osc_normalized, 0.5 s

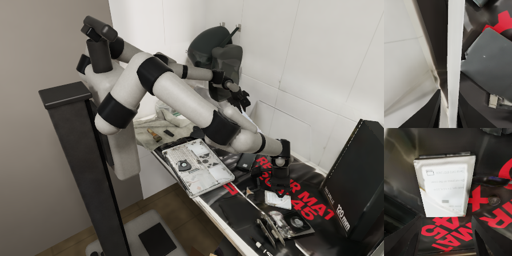R 459 -427 64, 13 -16 -98, 79 61 0, 54. L 643 -19 175, 31 -24 -92, -87 31 -38, 15. Camera -199 -740 802, 48 67 -56, 81 -58 0

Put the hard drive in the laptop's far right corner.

[-0.018, -0.009, -0.173, -0.004, -0.004, 0.001, -0.96, 0.000, 0.000, 0.000, 0.000, 0.000, 0.000, 1.00]
